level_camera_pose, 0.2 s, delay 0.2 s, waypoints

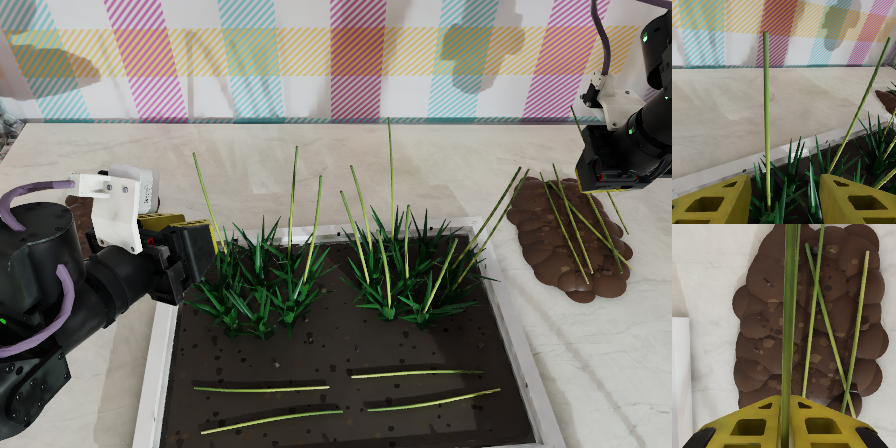R 324 467 501, -11 93 34, 99 8 10, 1. L -157 428 395, 45 24 86, 89 -22 -40, 35. Camera 585, 0 73 68, 100 0 0
R581617375489593534599508510001 L461607349545524586589478460035

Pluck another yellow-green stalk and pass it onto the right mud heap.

R583634378499598518600501498000 L460604355541519589591481462036
